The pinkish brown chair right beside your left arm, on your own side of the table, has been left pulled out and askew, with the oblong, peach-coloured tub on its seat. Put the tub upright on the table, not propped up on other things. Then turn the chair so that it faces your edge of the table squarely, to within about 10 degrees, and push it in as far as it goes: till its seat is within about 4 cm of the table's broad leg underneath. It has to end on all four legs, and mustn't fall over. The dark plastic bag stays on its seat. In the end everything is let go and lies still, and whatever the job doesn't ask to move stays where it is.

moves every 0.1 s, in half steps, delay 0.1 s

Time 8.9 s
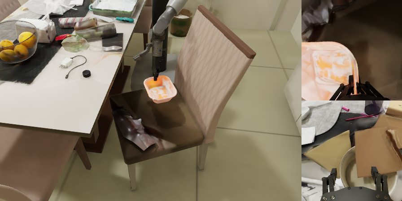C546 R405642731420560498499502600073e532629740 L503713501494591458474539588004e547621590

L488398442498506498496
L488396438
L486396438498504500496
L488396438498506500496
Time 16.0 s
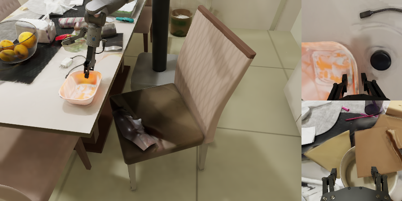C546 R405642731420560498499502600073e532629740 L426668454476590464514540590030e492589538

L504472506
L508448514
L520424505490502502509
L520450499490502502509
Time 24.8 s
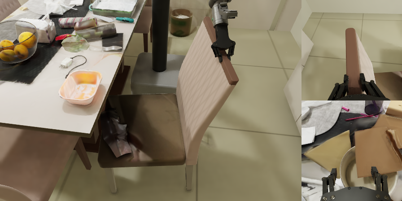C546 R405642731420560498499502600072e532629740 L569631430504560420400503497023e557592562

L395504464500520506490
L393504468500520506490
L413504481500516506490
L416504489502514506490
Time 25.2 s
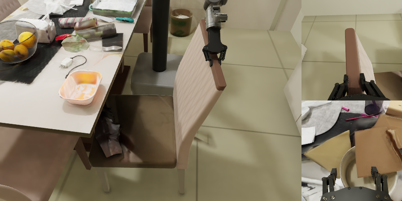C546 R405642731420560498499502600072e532629740 L559631425500559420400504503023e554590557

L418504495502512506490
L412504495500514508490
L416504495500514508490
L422504499502512508490
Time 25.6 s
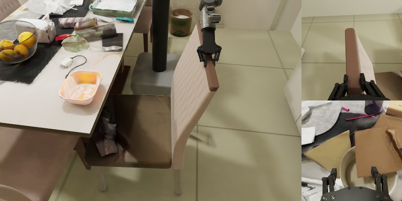C546 R405642731420560498499502600072e532629740 L553631424498559420400504505023e552591557

L430504502502512508490
L432504504502512508490
L434504504502510508490
L436504504500510508490
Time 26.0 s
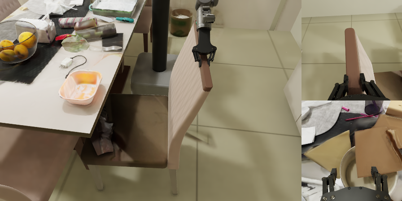C546 R405642731420560498499502600072e532629740 L549631424497560420400504506023e551592556

L438504504500510508490
L438504504502510506490
L442504504502510506490
L446504502502510508490
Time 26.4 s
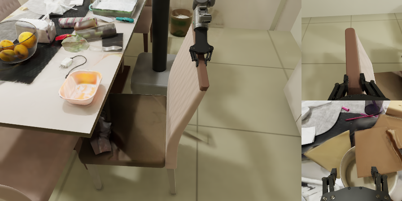C546 R405642731420560498499502600072e532629740 L547631425497560420400504506023e551594557

L450504502502510508490
L452504502502510508490
L452502502500510506490
L454502502500510506490
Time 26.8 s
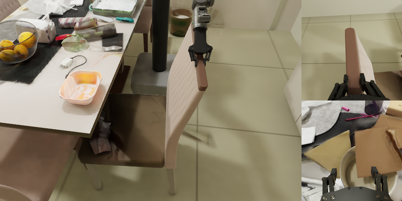C546 R405642731420560498499502600072e532629740 L546632425497560420400504506023e551594557

L454502500500510506490
L456502499500508508490
L456502499500508508490
L456502499502508506490
L456500501502510506490
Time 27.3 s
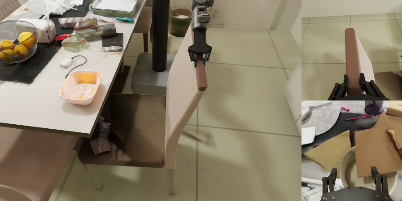C546 R405642731420560498499502600072e532629740 L546632425497560420400504506023e551594557

L456500501502510508490
L456502501500510508490
L456502499500508508490
L456500499500508506490
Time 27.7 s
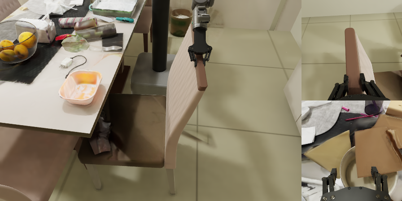C546 R405642731420560498499502600072e532629740 L546632425497560420400504507023e551594557

L456500499502508506490
L500500500500500500490
hold
L494500500
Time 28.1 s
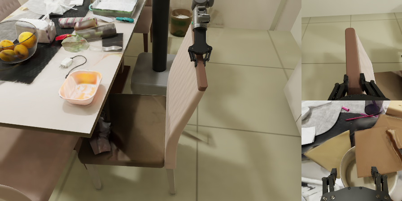C546 R405642731420560498499502600072e532629740 L546632425497560420400504506024e551594557

L492500500
L492500500
L492500500
L490498498
L490498498
L476500499500506500490
L462500497500508500490
L450500498500512502490
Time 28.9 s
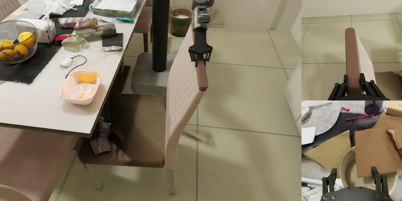C546 R405642731420560498499502600072e532629740 L546632425498560420400505506024e551594557

L440500496500514504490
L442500496502512504490
L436500498502514504490
L438502500502514504490
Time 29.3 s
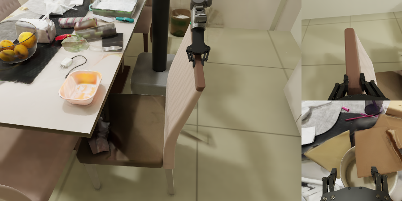C546 R405642731420560498499502600072e532629740 L543631424496559420401506509024e551594557

L448504502502512506490
L456504501502510506490
L458502501502508506490
L464502501500506504490
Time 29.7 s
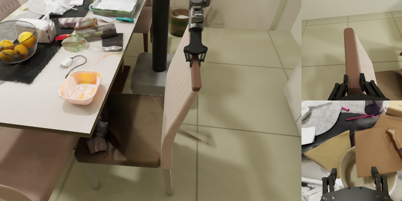C546 R405642731420560498499502600072e532629740 L541632424495560420401506511024e550593556

L470502501500506504490
L476502501500506506490
L480502501502504506490
L486502502
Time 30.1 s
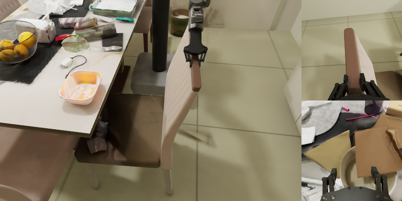C546 R405642731420560498499502600072e532629740 L541632424495559420401506510024e550594556

L484500503
L482500501
L482500501
L482500501
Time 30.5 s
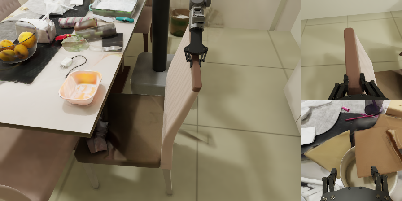C546 R405642731420560498499502600072e532629740 L541632424495560420401505511024e550593556

L482500501
L480500501
L480500501
L480500501
L480500501
L480500501
L480500501
L480500501
L480500501
L480500501
L486498500500502504521
L492498498500502504521
L492500498500502504532
L500498498500500500518
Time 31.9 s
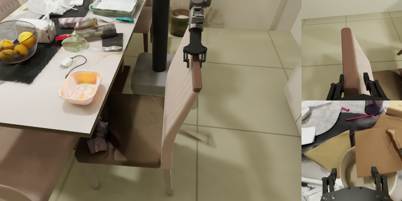C546 R405642731420560498499502600072e532629740 L540632424493560420401504512044e550593556

L504496498498500500510
L502494496
L504494498
L504494498
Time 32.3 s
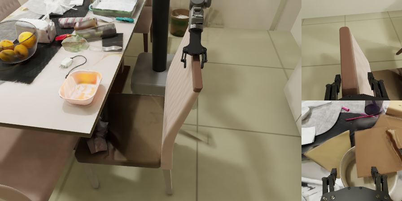C546 R405642731420560498499502600072e532629740 L540633424492560421401503512057e551593556

L504494498
L504476498
L502460498
L500442498500500500511
L498430498500500500511
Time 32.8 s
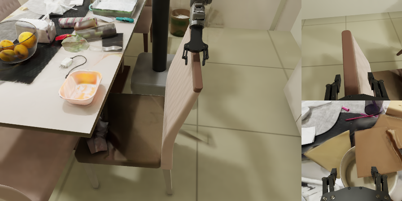C546 R405642731420560498499502600072e532629740 L541626424492560421401503512061e551591556

L498432496498500500511
L498444498498500500506
L498470498
L498486498
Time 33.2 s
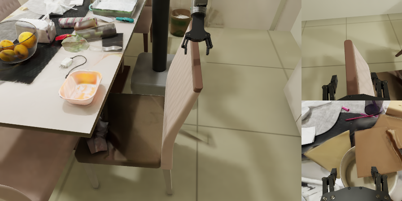C546 R405642731420560498499502600072e532629740 L540617424493560420401503512071e552588555

hold
hold
hold
hold
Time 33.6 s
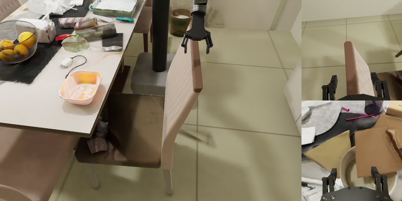C546 R405642731420560498499502600072e532629740 L540616424493560420401503512072e552587555

hold
hold
hold
hold
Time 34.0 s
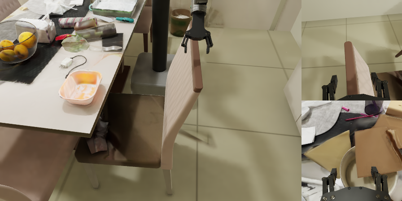C546 R405642731420560498499502600072e532629740 L540616424493560420401503512072e552587555

hold
hold
hold
hold
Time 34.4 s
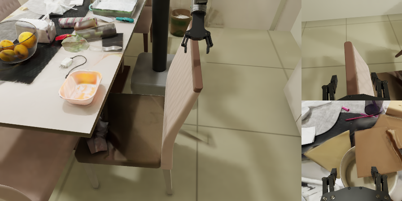C546 R405642731420560498499502600072e532629740 L540616424493560420401503512072e552587555

done
